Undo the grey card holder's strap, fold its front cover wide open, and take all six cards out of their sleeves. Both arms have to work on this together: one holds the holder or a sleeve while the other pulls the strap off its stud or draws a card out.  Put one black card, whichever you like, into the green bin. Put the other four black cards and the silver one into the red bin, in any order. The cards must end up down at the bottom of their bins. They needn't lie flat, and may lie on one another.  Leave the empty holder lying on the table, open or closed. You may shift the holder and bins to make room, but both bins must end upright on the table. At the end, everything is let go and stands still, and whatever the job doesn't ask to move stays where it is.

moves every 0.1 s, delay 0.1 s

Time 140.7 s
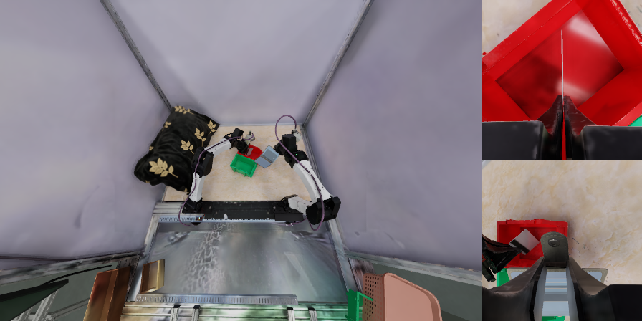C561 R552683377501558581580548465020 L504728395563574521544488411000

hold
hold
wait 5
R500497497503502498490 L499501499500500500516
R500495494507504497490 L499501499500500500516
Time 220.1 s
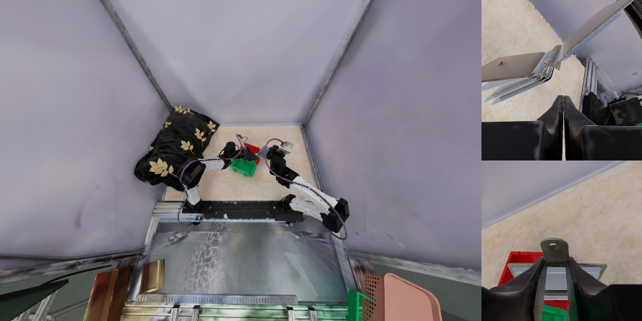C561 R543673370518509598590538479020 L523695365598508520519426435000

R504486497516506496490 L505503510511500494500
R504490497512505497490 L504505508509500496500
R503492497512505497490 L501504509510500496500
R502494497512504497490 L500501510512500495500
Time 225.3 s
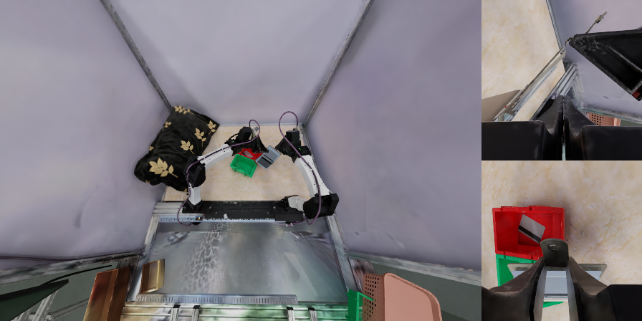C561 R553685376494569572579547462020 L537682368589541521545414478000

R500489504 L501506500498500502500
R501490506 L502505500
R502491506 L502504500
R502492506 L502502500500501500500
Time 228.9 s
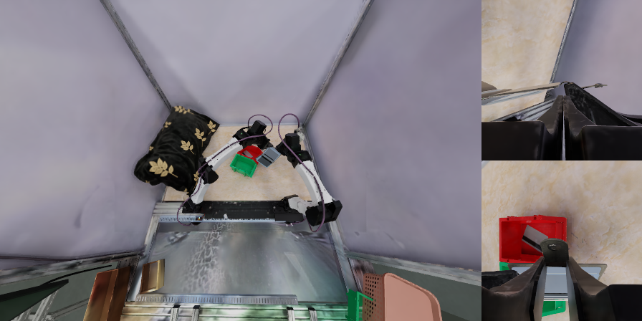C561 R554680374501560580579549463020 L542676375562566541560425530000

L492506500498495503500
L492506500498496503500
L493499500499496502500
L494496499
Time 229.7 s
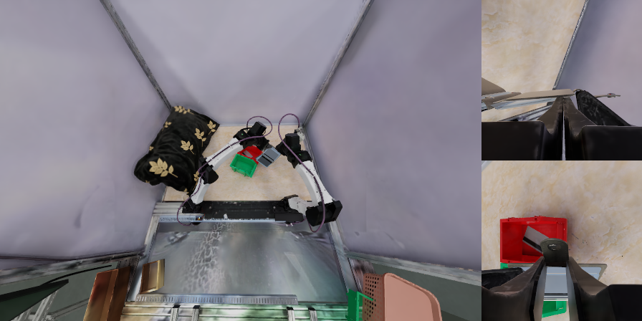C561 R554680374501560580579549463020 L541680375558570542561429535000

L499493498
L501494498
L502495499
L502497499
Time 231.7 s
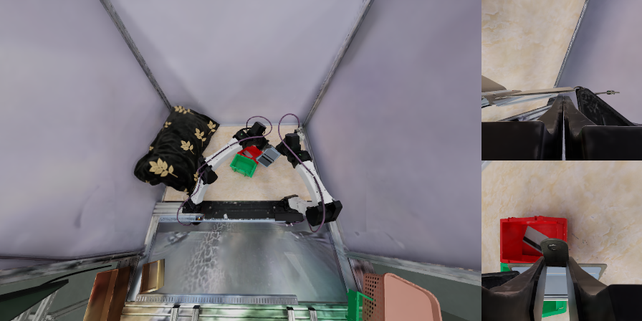C561 R554680374501560580579549463020 L540680374558570542561429535000

L497503503
L498502503
L499503503
L498504502
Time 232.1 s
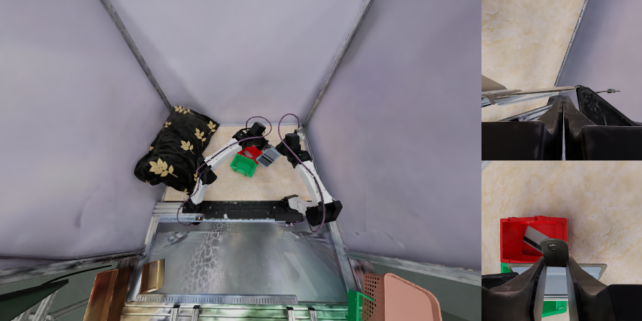C561 R553680374501560580579549463020 L540679374558569543560428534000

L498504503
L498504502
L499503501
hold
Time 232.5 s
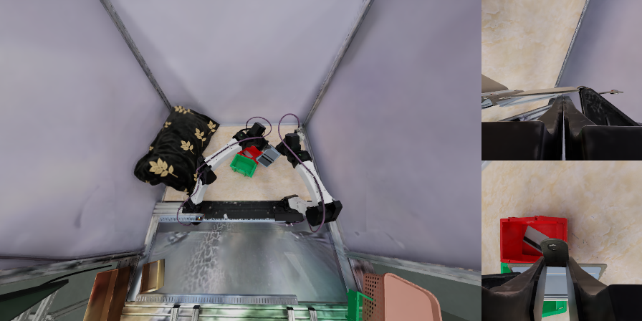C561 R553680374501560580579549463020 L540680374558569542561428534000

hold
hold
L501498502
L502497502
L503496503
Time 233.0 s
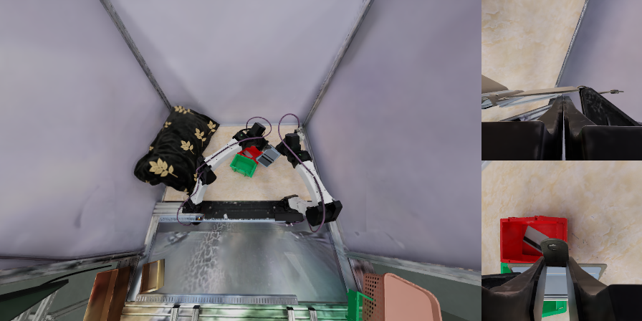C561 R553680374501560580579549463020 L540680374559569542561428533000

L504496503
L503504503
L502514502497500504500
L501525502496500506500
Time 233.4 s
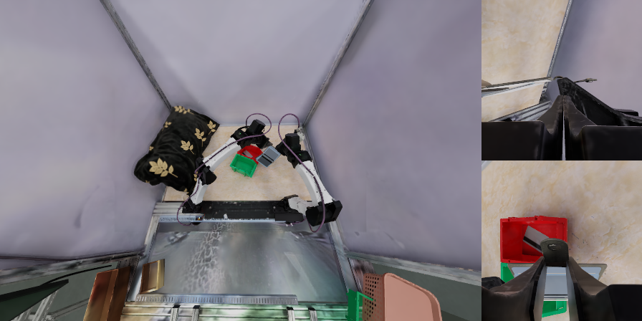C561 R553680374501560580579549463020 L541671375562564545557423530000

L501530502495500506500
L501528502496500506500
L501528502496500506500
L501527502496500506500
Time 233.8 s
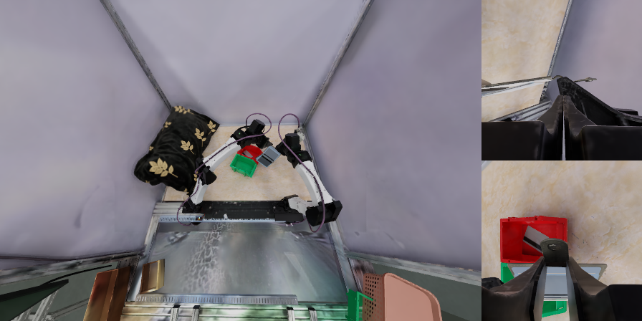C561 R553680374501560580579549463020 L541672375562565545557424530000

L501526503496500505500
L501526503496500505500
L501525502496499505500
L500521502496499504500
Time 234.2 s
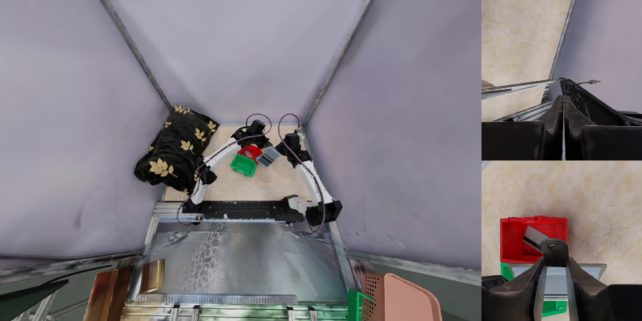C561 R553680374501560580579549463020 L541676375561566544559425531000

L499513501497499503500
L498503500
L499497500
L499495501
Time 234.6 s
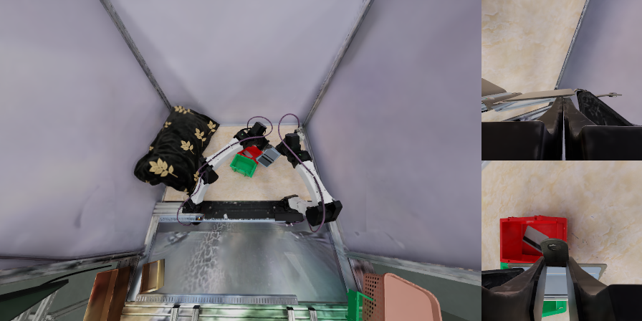C561 R553680374501560580579549463020 L541680375558570542562429533000

L500494501
L500494501
L500494501
L500494501
L501494500
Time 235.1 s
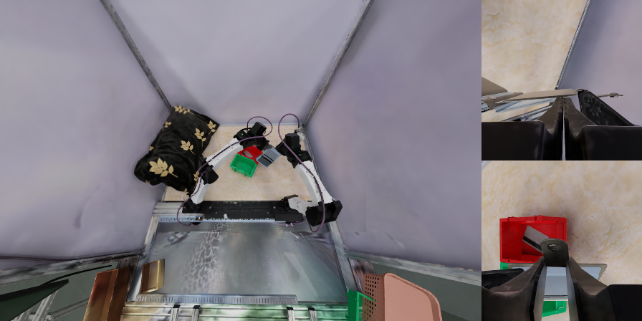C561 R553680374501560580579549463020 L541680375558570542562429534000

L501495500
L501496500
L501497499
L501498500
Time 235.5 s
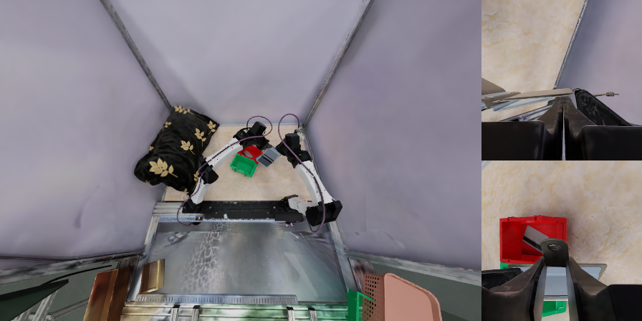C561 R553680374501560580579549463020 L541679375558569542561428534000

hold
hold
hold
hold
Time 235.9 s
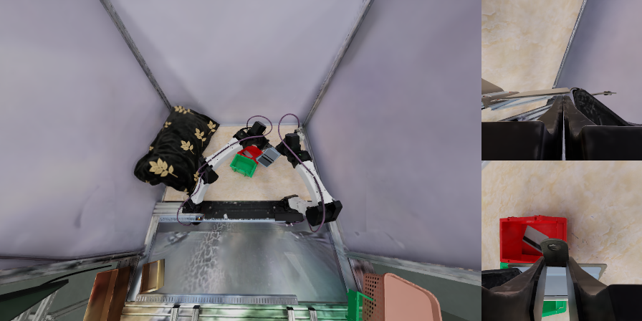C561 R553680374501560580579549463020 L541679375559569542561428534000

hold
L499502498
L498503498
L497504497
L497503497
L496499498
R500497500 L495497498
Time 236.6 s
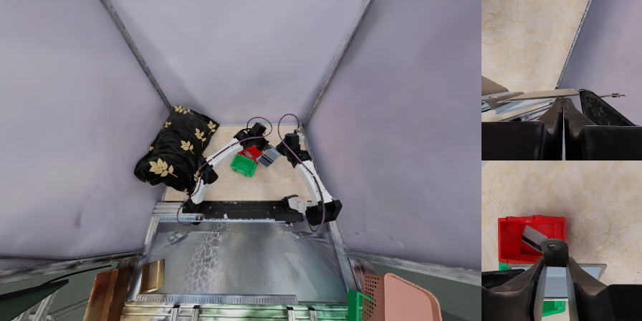C561 R554681374501560580579548462020 L541682374558571540562429535000

R500497500 L494496498
R500497500 L494497498
R500497500 L494497498
R500497500 L495497498
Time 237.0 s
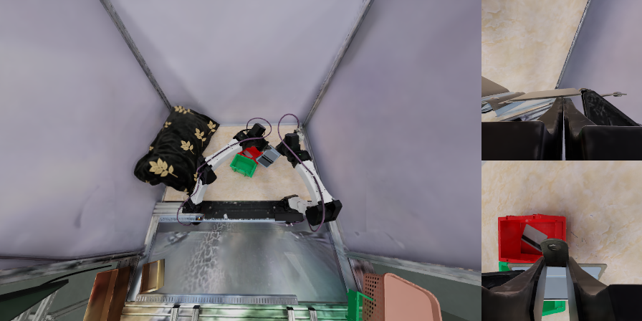C561 R553681374500561579579548463020 L540682374559569541561428534000

R500497500 L495496499
R501497500 L495497498
R501497500 L495497498
R500497500 L495497499
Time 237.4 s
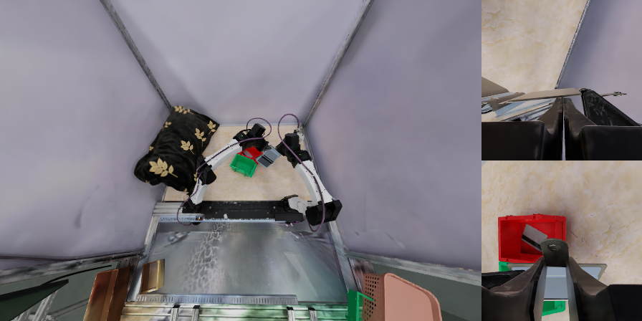C561 R553681374500561579579548463020 L540682374559569541561428534000

R500497500 L495497499
R501498501 L495498499
R501499501 L497499500
R501500502 L498500500
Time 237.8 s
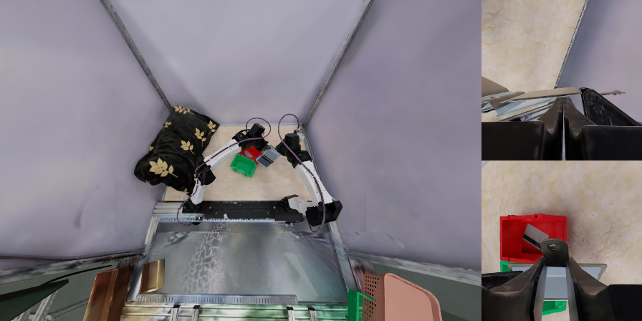C561 R553680374500560580579549463020 L539681374559569542560427533000

R501500502
R501500501
R501500501
R501500501
hold
L499502499
L498502499
L497503498
L497504498
L497504497
R502500501 L497505497
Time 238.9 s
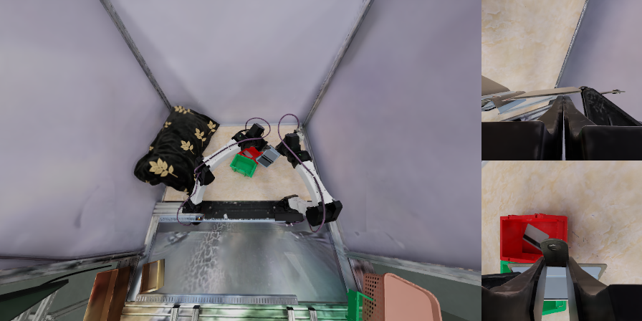C561 R553680374500560580579549463020 L539681374559568543560427533000

L498506498
L500503499
R497502499
R496502498
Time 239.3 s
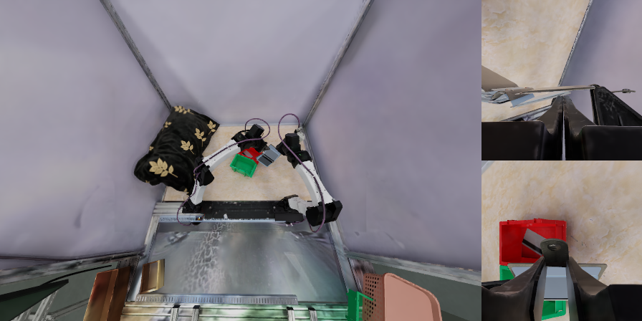C561 R554680375502559581579548463020 L538682373558570542561428534000

R496502498
R496502498
R497502499
R498502499
R498502499
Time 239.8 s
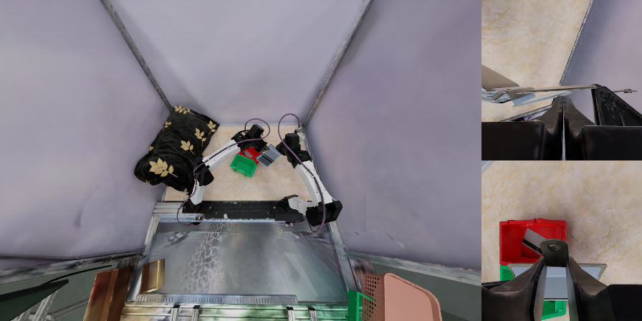C561 R554680375502559581579548463020 L538682373558570542561429534000

R498502499
R498501499 L502499501
R498501499
R499501499
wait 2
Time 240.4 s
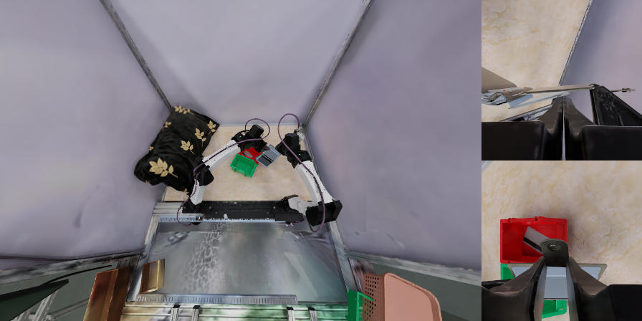C561 R553680375501559581579549463020 L538682373559569542561428534000

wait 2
L498496499
L495493497
L486486498
L478479500
L472478499504501499514
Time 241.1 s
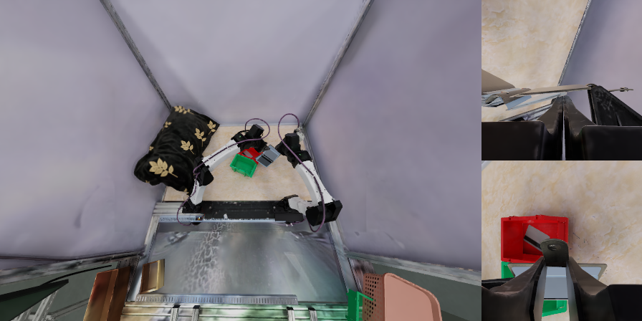C561 R552680374499560580579549464020 L537681373559569542561428533000

R502500500 L468479496506502498506
R502500502 L472488489512505496507
R502501503500500499490 L482489486518508493500
R502501504499500500490 L490493486523509490507
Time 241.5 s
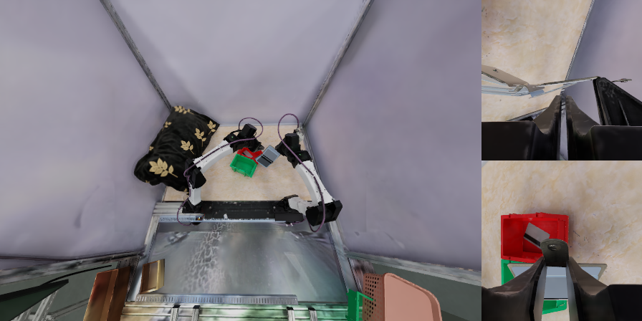C561 R552680374499560580579549464020 L526680370559566546562426527005

R502502504498499500490 L495491489526509488506
R501502504497498501490 L500492490528509486507
R501503503497498501490 L503492490530508486500
R500504503497497500490 L507494487531509485500
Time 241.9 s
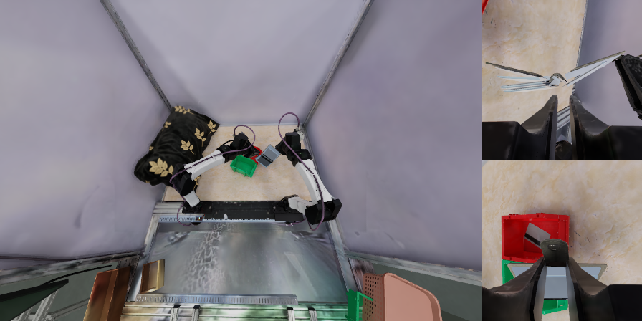C561 R553680375498562579579550463020 L520685366566552553558419507013

R500504502497497500490 L511497485531509484500
R500504503497497500490 L513499485530508483500
R500504503497497500490 L514500485530508483500
R500503502498497499490 L521496488527507484500
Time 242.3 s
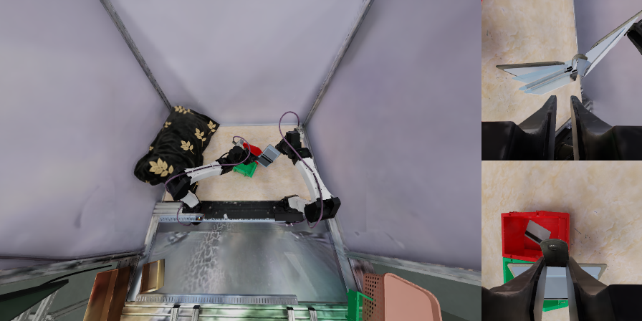C561 R553681376496564577578550463020 L521694359575534557551416483013

R500503501498498499490 L527492491523506485500
R500502500 L527490497517504488500
L525496498511503492500
R501502500 L521499499507502495500
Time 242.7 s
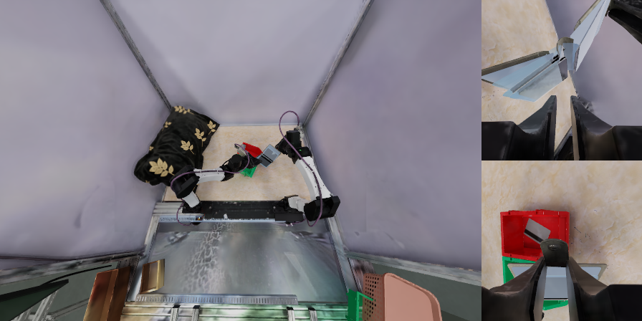C561 R553681376496565576579549463020 L526694357580515558541415466013

R501502500 L521501500504502496500
L521502499503502497500
L517499500502502497500
L517494502502501497500
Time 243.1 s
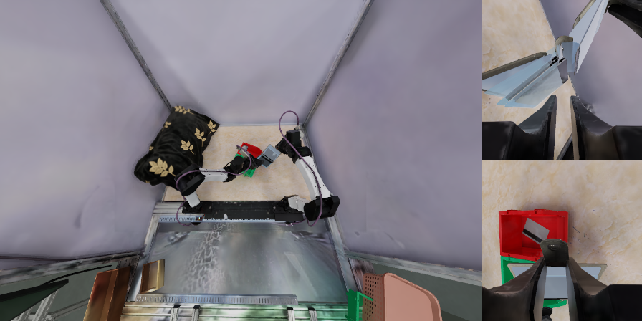C561 R553681376496565576579548463020 L530697357580513558540416464013

L516491503502501497500
L517492503502501498500
L517495504
L516497504
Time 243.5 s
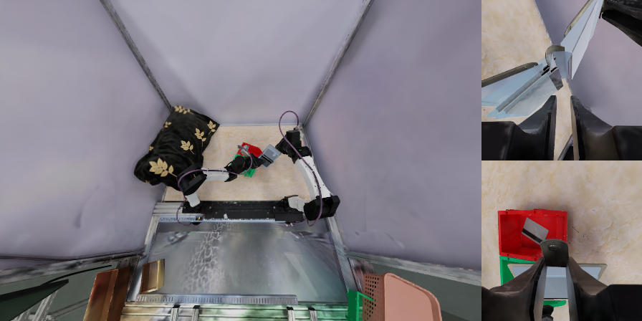C561 R553681376496565576580548463020 L532695359580511559539416463013

L515498503
L512500501
L510501500
L509502500
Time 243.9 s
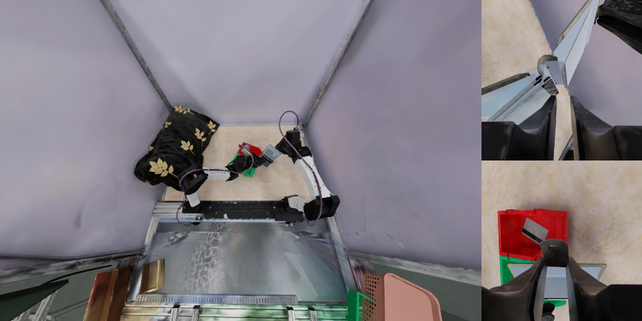C561 R553681376496565576580548463020 L533694359580510559538416462013

L509502500
L509502500
L508502499
L505502498
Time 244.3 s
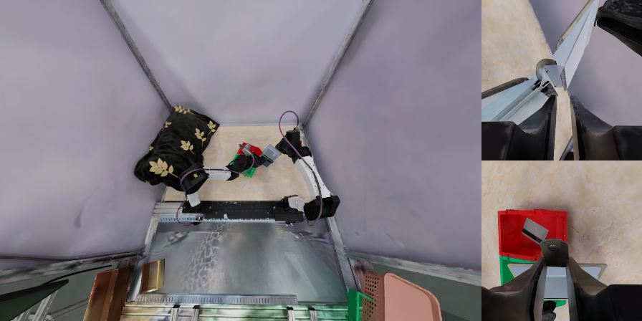C561 R553681376496565576580548463020 L535694360580510559538416462013

L503501497
L501501498
L500502499
L500502499
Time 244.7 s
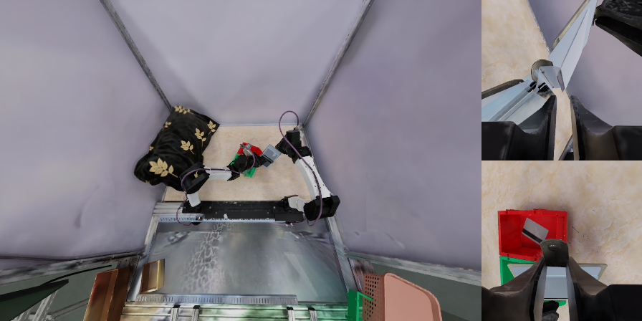C561 R553681376496565576580548463020 L535694360581509558538416461013

L500502499
hold
hold
hold
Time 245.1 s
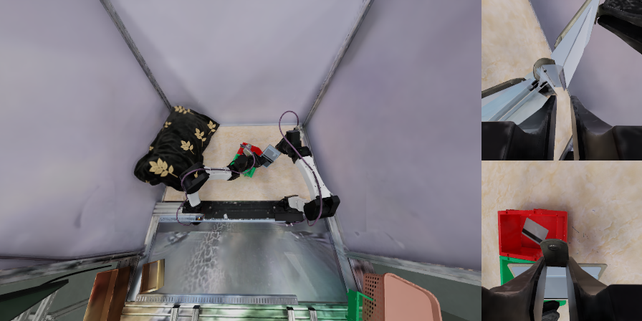C561 R553681376496565576580548463020 L535695360581510558538416462013

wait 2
L501499500497499501500
L501499500494497502500
L501498500492496503500
L500496501491494502500
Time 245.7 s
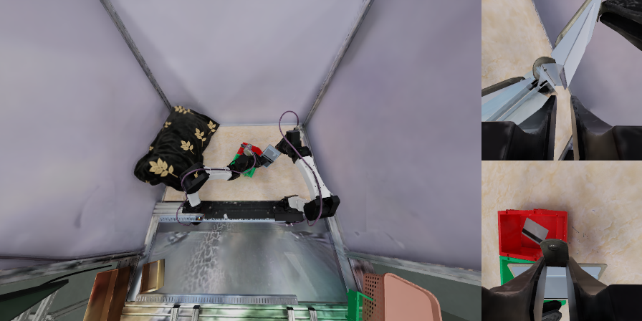C561 R553681376496565576580548463020 L536695359581514558540416464013

L498495503492494502500
L498492505494494500500
L498489506495494499500
L498487506497495498500
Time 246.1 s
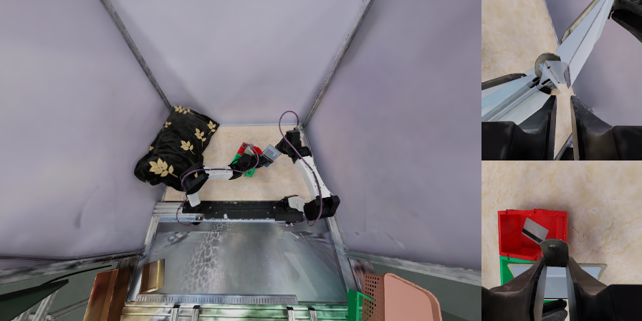C561 R553681376496565576580548463020 L537697359578521559545416470013

L498488505498496498500
L497489504498496498500
L496490503499497497500
L496489503499497497500
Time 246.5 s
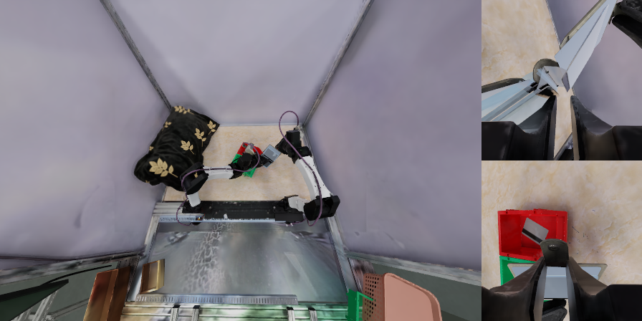C561 R553681376496565576580548463020 L537696360577522559546415472013

L497488503499497497500
L497489502500497497500
L497489502500498497500
L498490502
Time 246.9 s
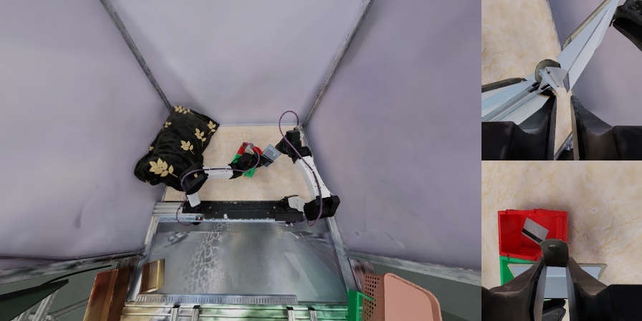C561 R553681376496565576580548463020 L537695360576522561545415474013

L499494500
hold
hold
hold
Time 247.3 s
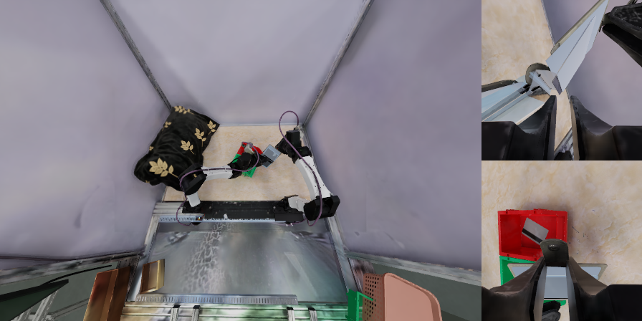C561 R553681376496565576580548463020 L537693360577520561543414474013

hold
L500501501
L501501502
L501501503
L502501503
L503501502
L503501502
L503501502
L503502502
L502502502
L502502502
L502503502
L502504502
L502505501
L501506501
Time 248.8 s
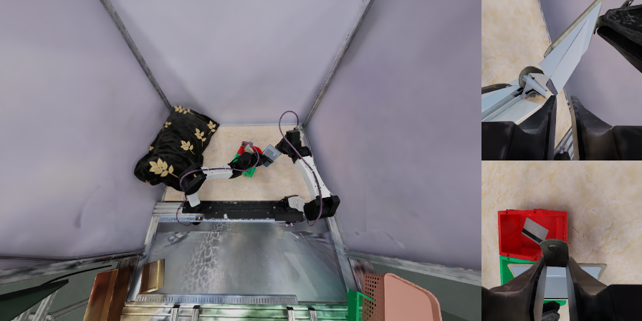C561 R553681376496565576580548463020 L537692361577520561543414474013

L500505501
L500502501
hold
hold
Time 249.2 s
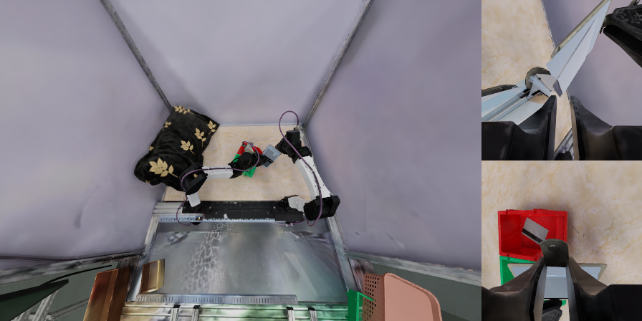C561 R553681376496565576580548463020 L537693361577520561543414474013

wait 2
L500501501
hold
L500501502
L501500502
L501499503
L502498503
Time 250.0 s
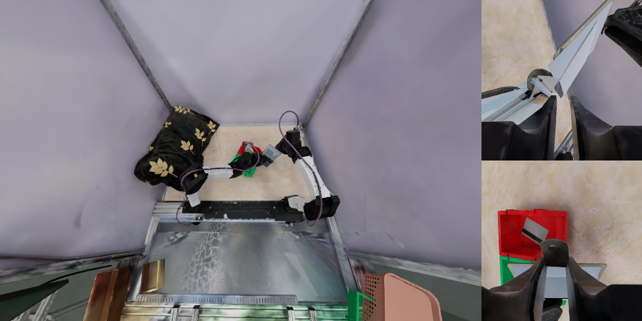C561 R553681376496565576580548463020 L538694361577520561543414474013

L501498503
L501499503
L501499502
L501499502
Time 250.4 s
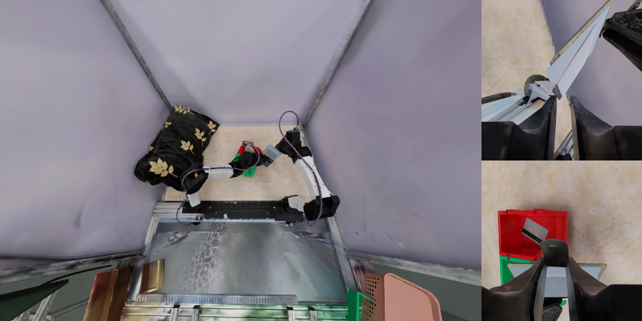C561 R553681376496565576580548463020 L538693362577520561543414473013

hold
hold
hold
hold
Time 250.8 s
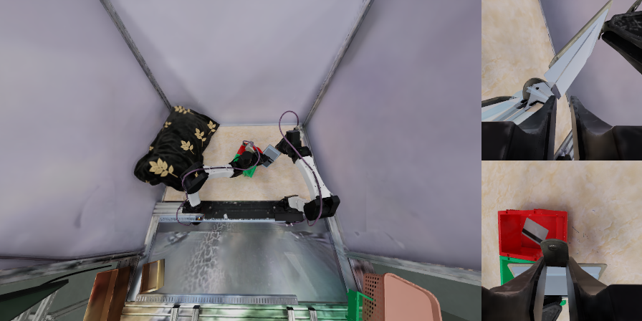C561 R553681376496565576580548463020 L538693363577519561543414473013

hold
L499502500
L499503500
L499503499
L499503499
L499502499
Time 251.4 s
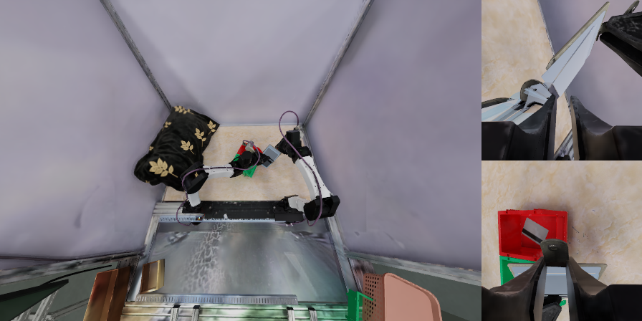C561 R553681376496565576580548463020 L538693363577519561543414473013

hold
hold
hold
hold
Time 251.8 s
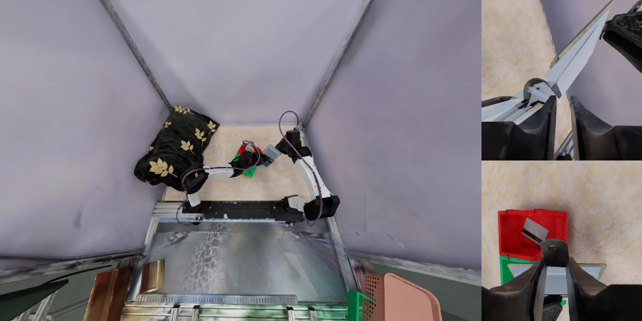C561 R553681376496565576580548463020 L538693363577520561544414474013

hold
L500500500
L500500501
L500501501
L500501502
L500501502
L500501502
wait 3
L500501501
L500502501
L501502501
L500502502
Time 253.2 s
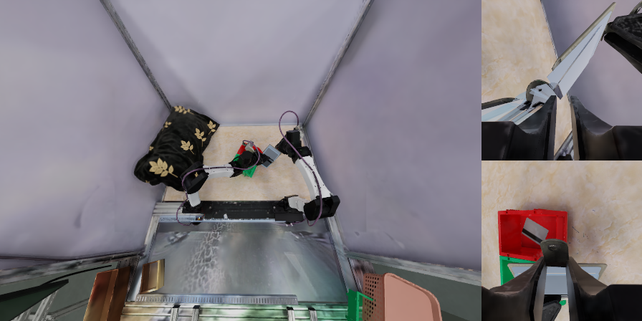C561 R553681376496565576580548463020 L538693363577520561544414474013

L500502502
L500501502
hold
hold
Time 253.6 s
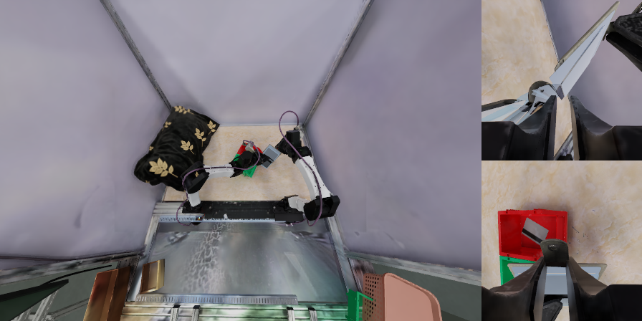C561 R553681376496565576580548463020 L538694363577520560543414474013

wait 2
L500499501
L500498501
L500498501
L501497501
L501497501
L501497500
